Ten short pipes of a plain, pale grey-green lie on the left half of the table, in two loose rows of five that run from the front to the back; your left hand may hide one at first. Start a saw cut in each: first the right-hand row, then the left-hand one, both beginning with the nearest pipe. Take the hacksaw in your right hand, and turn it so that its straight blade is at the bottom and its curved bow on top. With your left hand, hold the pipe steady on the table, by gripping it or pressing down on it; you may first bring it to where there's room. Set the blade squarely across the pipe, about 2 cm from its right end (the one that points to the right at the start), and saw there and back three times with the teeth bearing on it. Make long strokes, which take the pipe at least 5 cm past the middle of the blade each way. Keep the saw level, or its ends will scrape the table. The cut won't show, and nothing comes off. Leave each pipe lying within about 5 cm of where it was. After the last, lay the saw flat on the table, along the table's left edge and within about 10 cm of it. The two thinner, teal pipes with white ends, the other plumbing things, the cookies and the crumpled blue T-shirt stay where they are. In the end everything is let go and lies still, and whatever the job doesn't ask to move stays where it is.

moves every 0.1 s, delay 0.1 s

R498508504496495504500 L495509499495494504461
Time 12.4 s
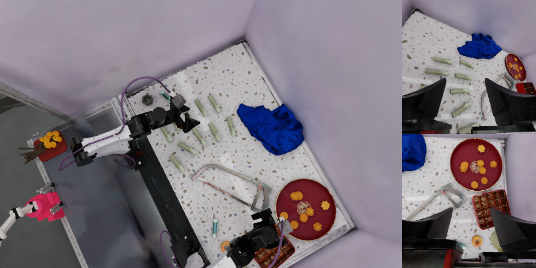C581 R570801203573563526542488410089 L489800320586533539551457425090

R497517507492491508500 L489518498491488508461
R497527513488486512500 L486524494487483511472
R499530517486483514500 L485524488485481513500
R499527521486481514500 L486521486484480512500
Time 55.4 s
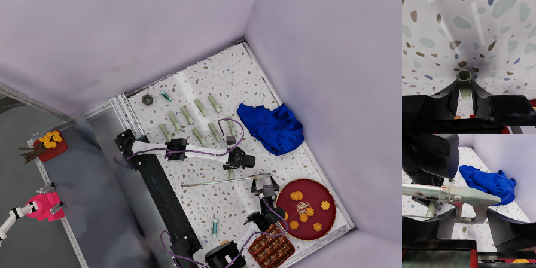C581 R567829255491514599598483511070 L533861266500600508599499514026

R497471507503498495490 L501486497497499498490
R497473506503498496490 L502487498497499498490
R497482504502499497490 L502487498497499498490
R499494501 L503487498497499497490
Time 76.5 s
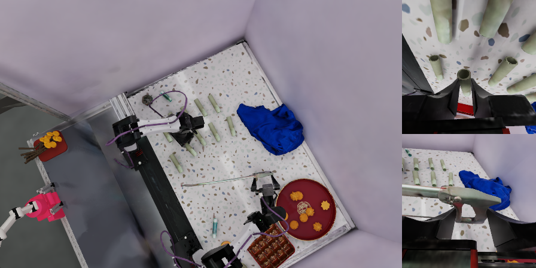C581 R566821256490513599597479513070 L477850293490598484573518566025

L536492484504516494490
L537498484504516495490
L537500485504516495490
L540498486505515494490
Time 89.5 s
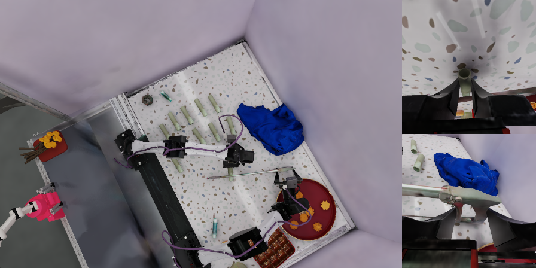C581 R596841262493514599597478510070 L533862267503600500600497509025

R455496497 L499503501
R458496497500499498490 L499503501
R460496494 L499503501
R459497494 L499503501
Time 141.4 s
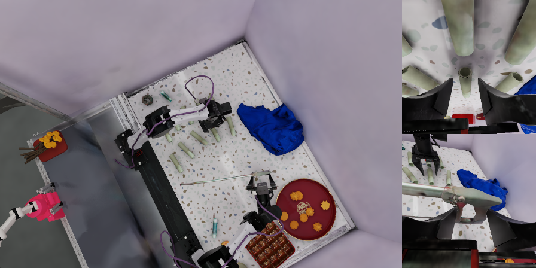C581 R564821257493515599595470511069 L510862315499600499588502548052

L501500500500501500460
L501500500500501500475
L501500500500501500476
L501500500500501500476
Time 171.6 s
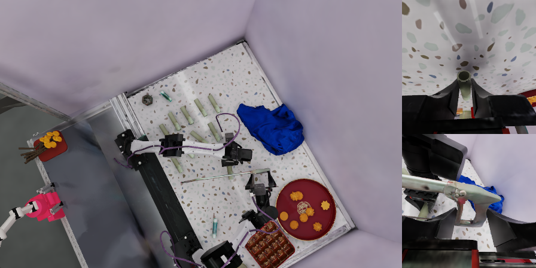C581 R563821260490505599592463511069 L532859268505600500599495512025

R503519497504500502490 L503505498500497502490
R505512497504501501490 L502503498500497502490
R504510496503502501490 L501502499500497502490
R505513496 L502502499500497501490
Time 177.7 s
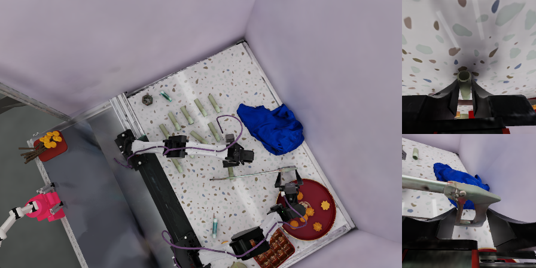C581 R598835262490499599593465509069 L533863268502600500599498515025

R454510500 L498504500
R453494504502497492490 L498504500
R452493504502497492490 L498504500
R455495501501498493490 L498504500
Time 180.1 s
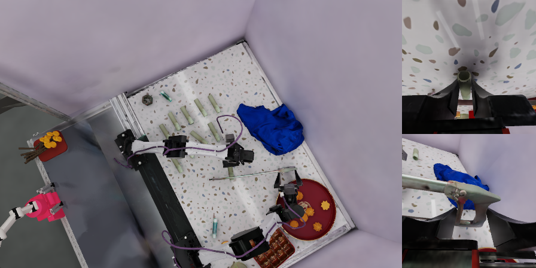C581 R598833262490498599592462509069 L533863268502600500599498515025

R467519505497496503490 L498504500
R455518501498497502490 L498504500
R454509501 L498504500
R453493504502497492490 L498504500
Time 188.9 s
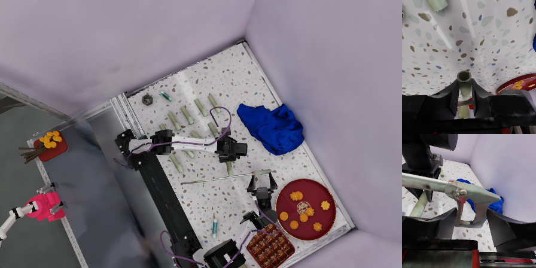C581 R564819258489500599593466510069 L529845275515599501598485516026

R497531480478503506490 L503504546501500500490
R495527474474504506490 L502508545
R497517470473505504490 L503510543500501502490
R498511468474504503490 L503511541500502503490
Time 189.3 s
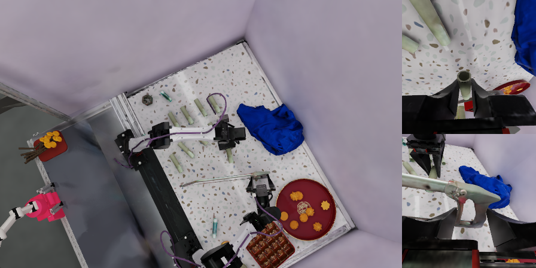C581 R564827254493517598595472512069 L529843290517599503596483521026

R497513467474504504490 L504513541499502503490
R494516466473504505490 L503518540499502504490
R492519467473504506490 L501523541498501506490
R490517468474503506490 L500523541498501507490
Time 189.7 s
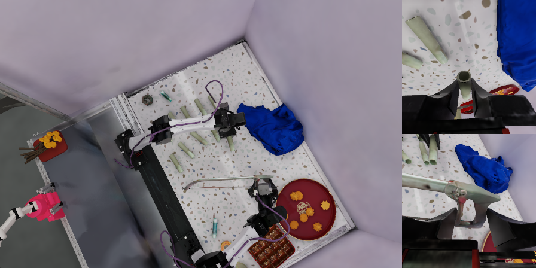C581 R567828248500539592595473511069 L530843304518598505595482524026

R490514471475503506490 L504522540498501505490
R489512473476503506490 L504522540499501504490
R488513476477503506490 L506529533499501503490
R487516478476502507490 L509535527499501502490
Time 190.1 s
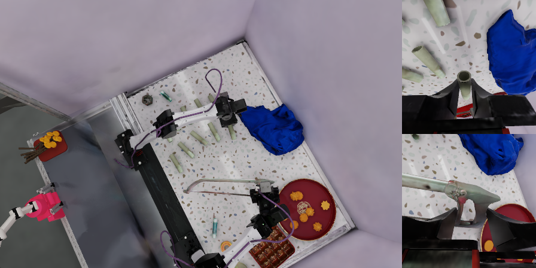C581 R570831240507560580596475510069 L532845319516598506594483528025

R485521481476502508490 L508540516499502502490
R484525484475502510490 L509542508499503501490
R484531484475503511490 L509538503499504501490
R483535483474503511490 L506539501498504501490
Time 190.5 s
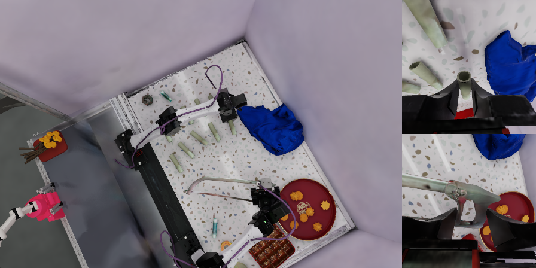C581 R571831236512574566597476509069 L533852324515599506594484530025

R482535484473504511490 L503538499498504503490
R482534485473505511490 L499538498497503504490
R482533486473506511490 L499532499498503504490
R482533485473506511490 L499528499498503504490
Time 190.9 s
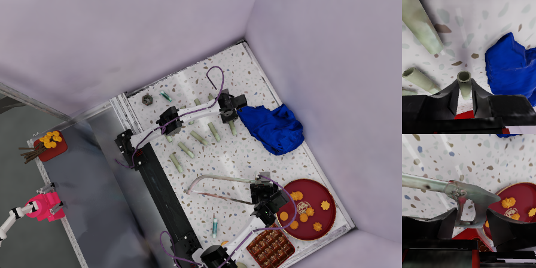C581 R571838235514587547598480509069 L534856324515599506594483529025

R480534484473506512490 L500525499498503503490
R480534483472506512490 L500524499498503503490
R479532483473506512490 L500523499498503503490
R478529483475505512490 L500523499498503503490
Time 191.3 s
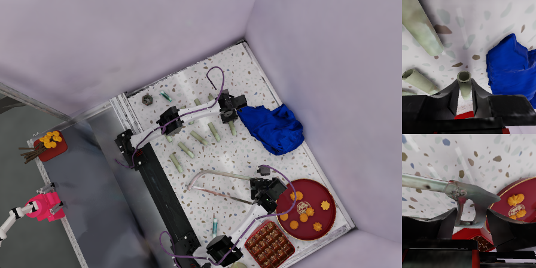C581 R572845236514595528598484506069 L534857324515599506594484529025

R477523481479503511490 L500520499498502503490
R477519480481502511490 L501511500
R478517481483501511490 L503499501
R479516483484500511490 L502498501
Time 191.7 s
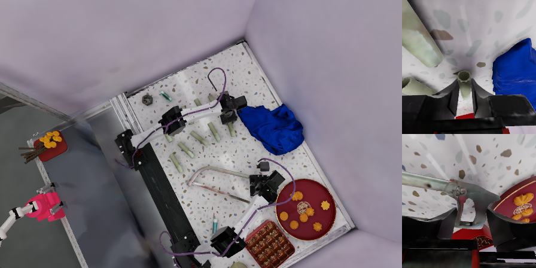C581 R571850236514598515599486502069 L533863324512599502595488528026

R479517485485499511490 L502498501
R478518486486498511490 L501498501
R478516486487498511490 L501498501
R478513485489498510490
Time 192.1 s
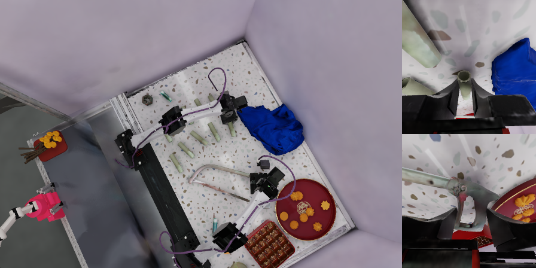C581 R572852237514599510599486502069 L534863324512599503595487527026

R478510483490498510490
R478509482490498510490
R479509482490498510490
R479509482490497510490
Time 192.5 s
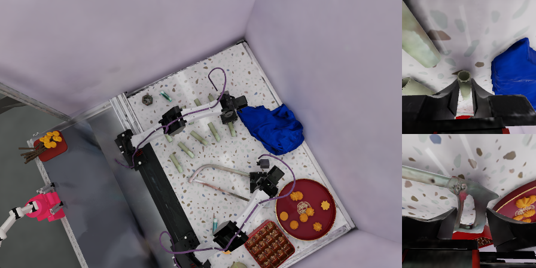C581 R572853237513599509599487501069 L534863324513599503595487527026

R480509483490497509490
R482507485492498508490
R486504487493498507490
R490502489495498505490
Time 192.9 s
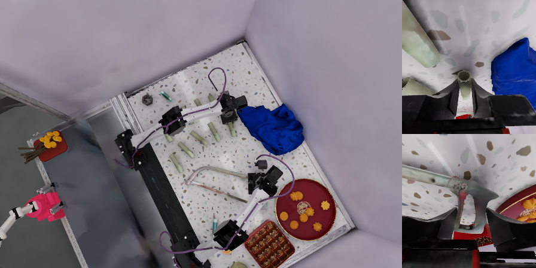C581 R569854235509600504600491503069 L534863324513599503595487527026

R493502492497499504490
R496501495
R498500497
hold
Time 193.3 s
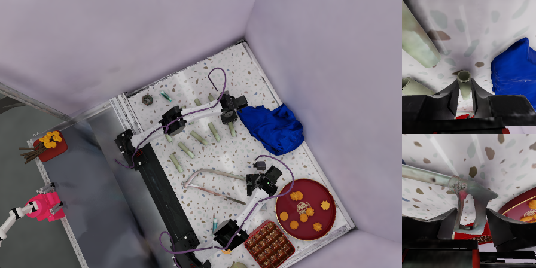C581 R567855234506600501600494504069 L534863324513599503595487527026

hold
R501507501501500500490 L500499500501500500534
R502513504502500499490 L500499500501500500534
R501518503 L495492498500500501531
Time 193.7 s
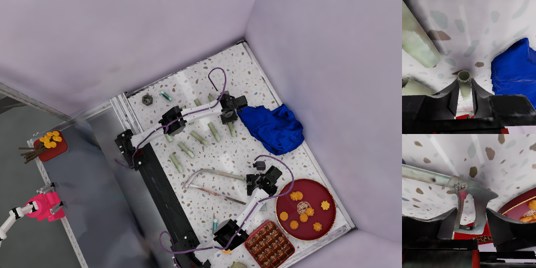C581 R567855234505600501600495504069 L534862324513599503595486527041

R501521501 L486486496499500504500
R503519500500500498490 L485473496499500504500
R505517499499500498490 L486460495499500503500
R507512499499500497490 L490449498501500498500
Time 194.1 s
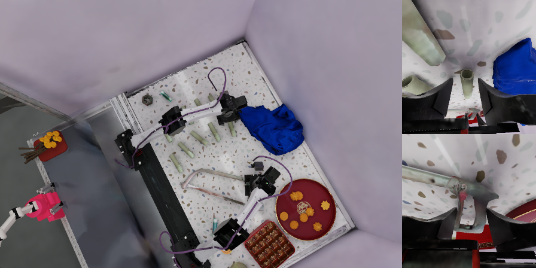C581 R564859233502600502600498504069 L532861323510599502596489528058

R507510499499501497490 L491447500502499495500
R506509499498501497490 L479460498501498496500
R506509499498501497490 L469471498501497497500
R506509499498501497490 L459484497500496499500
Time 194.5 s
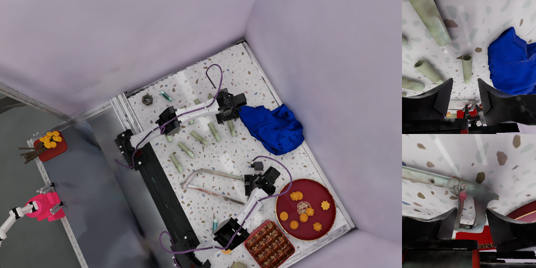C581 R564860234502600503600498505069 L529850323512599503595487528058

R507508499499501497490 L459489499500495499500
R506507499499501497490 L462492500501495498500
R506504499499501496490 L462494499501495498500
R504503499499501497490 L461495498501495498500
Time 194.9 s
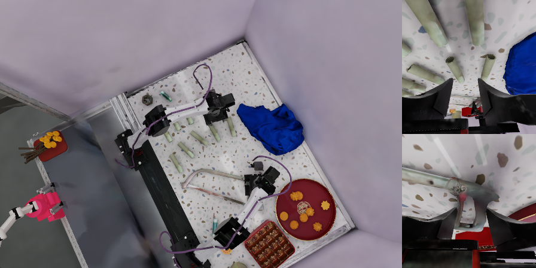C581 R565861234502600502600498505069 L514848321508600502595492531058

R504501499 L461494498500494498500
R503500498 L461494498500494499500
R502499498 L460495498500494499500
R501498498 L458497496500495500500
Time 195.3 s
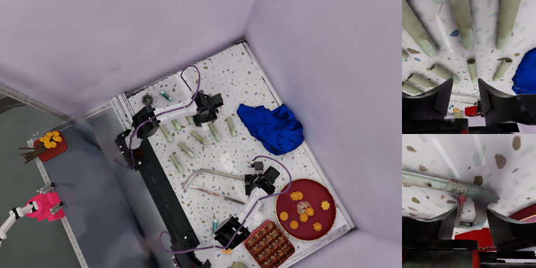C581 R566862234504600502600496505069 L501847320506600502594493535058

R500498499 L456499495500495500500
R500498499 L457499495500495500500
L457500495500495501500
R500498499 L456501495500496501500
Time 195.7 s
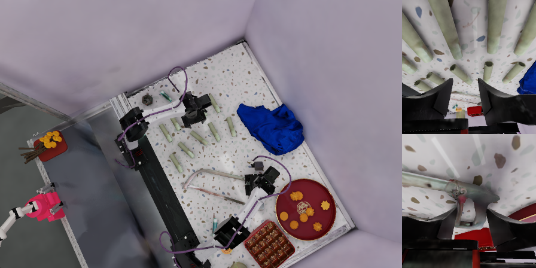C581 R566862234504600502600496505069 L488847318505600501592495539058

L455502495499496502500
L454502494499496502500
L453502493499497502500
L452503491499498503500
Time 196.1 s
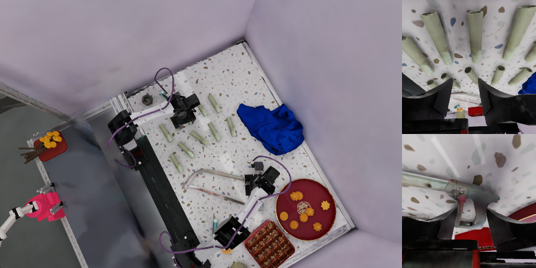C581 R566862233504600501600496504069 L475846317504600501589496545058

L451504491498499503500
L452505491498499504500
L451506490497499504500
L464506489497500504500
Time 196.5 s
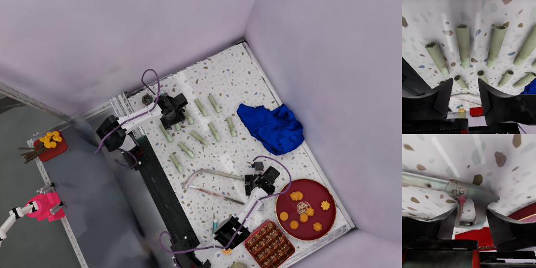C581 R566862233504600501600496504069 L463846317503600501587496549058

L466505489498501504500
L469505490498501504500
L471507490497501504500
L472508492498500504500
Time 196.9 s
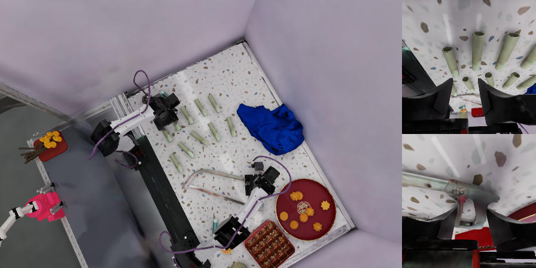C581 R566862233504600501600496504069 L455846316503600502586497550058

L476509492498500503500
L478510492498500503500
L482511493498500502500
L486512494
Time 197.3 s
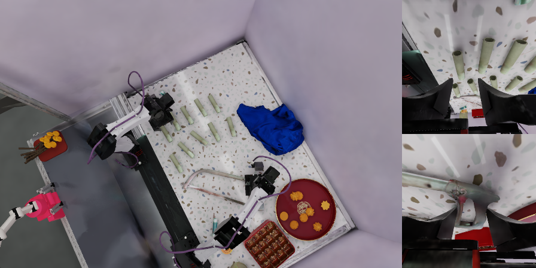C581 R566862233504600501600496504069 L450847315502600501585498552058

L488515494
L491513495
L492512495
L492512494498500502500
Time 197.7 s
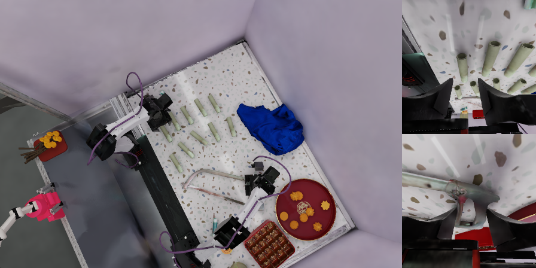C581 R566862233504600501600496504069 L447849315501600500585499552058

L492512493
L493510494
L494508495
L494507495
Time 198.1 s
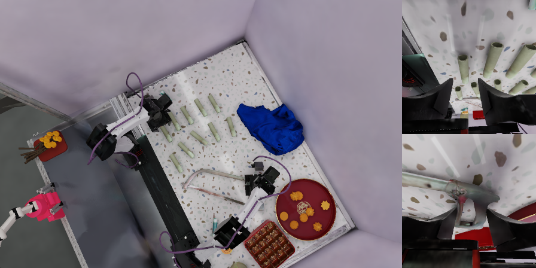C581 R566862233504600501600496504069 L447850315500600500585500552058

L494507495
L494507495
L495506496
L497504497
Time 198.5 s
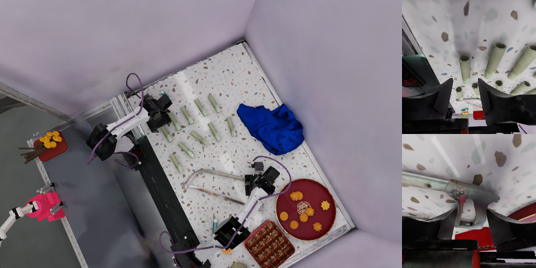C581 R566862233504600501600496504069 L446851314499600499585501552058

L499502499
hold
hold
hold
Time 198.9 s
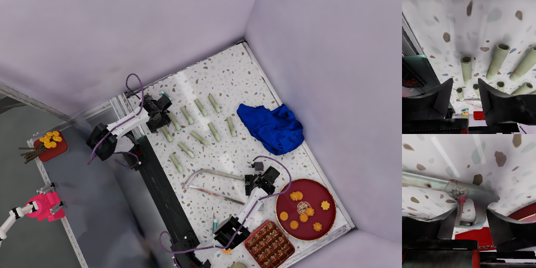C581 R566862233504600501600496504069 L446852313499600499585502552058

R500499500500500500521
R500498500500500500521
R497497495496502502520
R492498492493504505500
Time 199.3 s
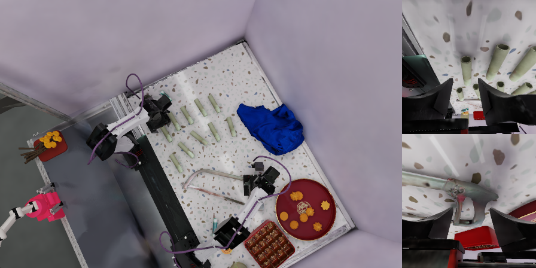C581 R566862233506600500600494504087 L446852313499600499585501552058

R489500489491506508500
R489505490492505508500
R488513489488507510500
R489519490485509512500
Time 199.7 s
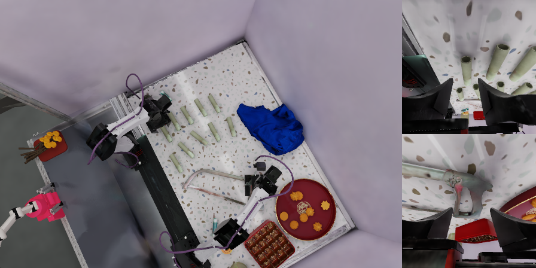C581 R567855232507600497600494501088 L446852313499600499585501552058

R492522494487508511500
R492523495489506510500
R490522494492504509500
R493520498494503507500
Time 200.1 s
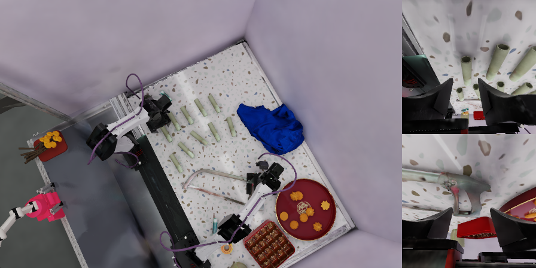C581 R568856232503599489600497496088 L446852313499600499585501552058

R494521499496503506500
R493522498496503506500
R491523497496502507500
R491523497496502507500
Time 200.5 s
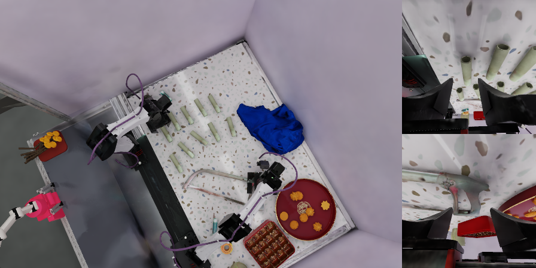C581 R569856232503599489600496495088 L446852313499600499585501552058

R491522497496502507500
R491523497496502507500
R492521497496502506500
R493514498498501505500
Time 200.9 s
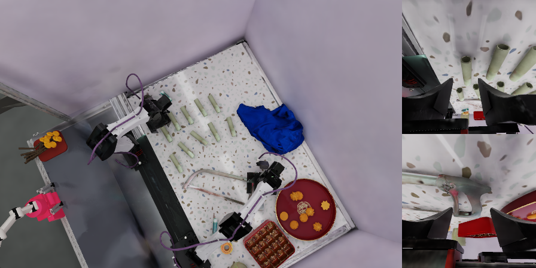C581 R568859232501599486600498494088 L446852313499600499585501552058

R496505500
R498499502
R498498502
R499498502
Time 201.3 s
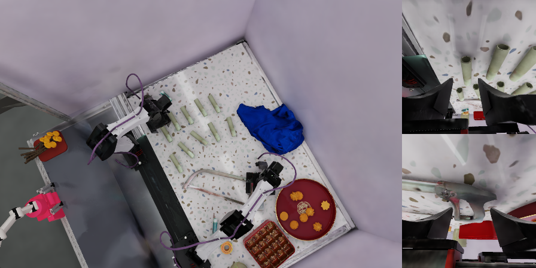C581 R567862231498599485600501494088 L446852313499600499585501552058

R500497501
R500497501
R500497500
R501497500
